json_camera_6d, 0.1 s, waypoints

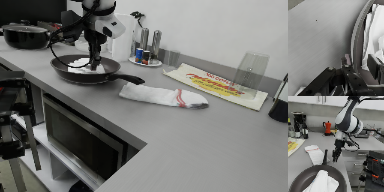R -195 -119 669, -29 63 72, -30 -77 56, 32. Camera 312, 14 -89 -43
{"arm": {"position": [-0.195, -0.119, 0.669], "rotation": [-0.908, 0.052, -0.417, -0.301, -0.772, 0.560], "gripper": 0.032}}

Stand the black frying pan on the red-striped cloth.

{"arm": {"position": [-0.209, -0.087, 0.705], "rotation": [-0.910, 0.051, -0.411, -0.297, -0.771, 0.563], "gripper": 0.031}}
